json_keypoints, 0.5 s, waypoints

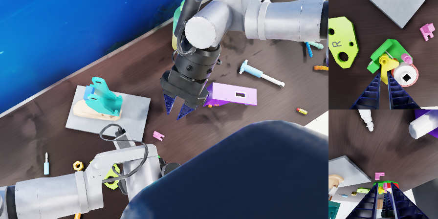R 322 -140 69, -20 40 -89, -87 -49 -2, 28. L 228 12 28, 17 -1 -99, -5 -100 0, 17. Camera 136 6 878, 25 -15 -96, -52 -85 0
{"right": {"points": [346.2, -187.6, 175.9, 342.6, -128.1, 69.0, 301.2, -151.6, 68.0]}, "left": {"points": [208.0, 13.3, 146.2, 227.5, -6.3, 28.0, 229.2, 30.3, 27.9]}}

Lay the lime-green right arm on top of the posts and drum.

{"right": {"points": [346.2, -187.6, 175.7, 342.9, -127.9, 68.8, 300.8, -151.9, 67.8]}, "left": {"points": [231.2, 37.3, 179.5, 244.5, 18.1, 60.4, 245.1, 54.5, 60.2]}}
